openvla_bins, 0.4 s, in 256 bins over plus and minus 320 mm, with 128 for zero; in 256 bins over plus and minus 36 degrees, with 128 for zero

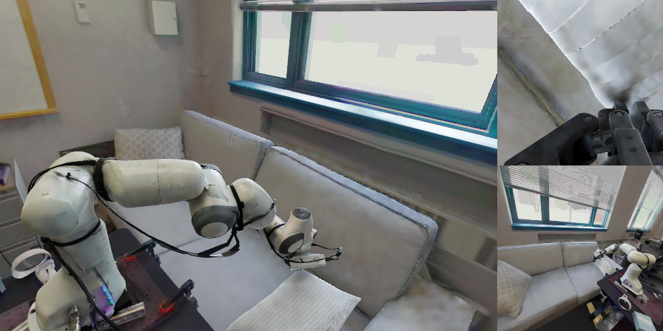R 218 453 1198, 7 82 57, -99 10 -2, 6. Camera 1036, 3 -90 -44

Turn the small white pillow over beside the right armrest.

128 128 128 129 128 129 173
